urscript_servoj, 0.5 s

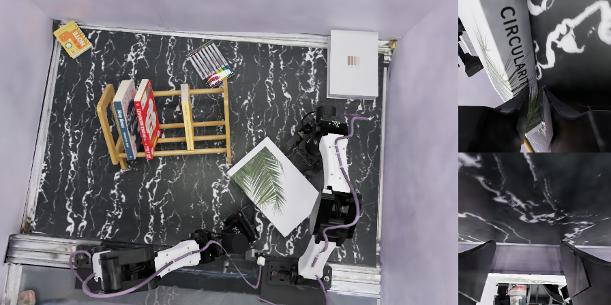R joints -2 127 94 -65 -9 40, 359 -272 13, -13 15 -98, -68 -73 -2, 81. L joints -76 116 55 20 -17 75, 193 -134 18, 46 -63 -62, -37 49 -78, 19. Camera 212 -69 1231, 13 1 -99, 8 -100 0
servoj([-0.0406, 2.2197, 1.6370, -1.1277, -0.1487, 0.7001]) # right
rq_move(33) # right
servoj([-1.3315, 2.0161, 0.9560, 0.3564, -0.3046, 1.3118]) # left
rq_move(203) # left

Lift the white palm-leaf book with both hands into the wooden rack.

servoj([-0.0405, 2.2467, 1.6048, -1.0974, -0.1473, 0.6998]) # right
rq_move(35) # right
servoj([-1.3111, 2.0334, 1.0150, 0.3095, -0.2982, 1.3335]) # left
rq_move(202) # left
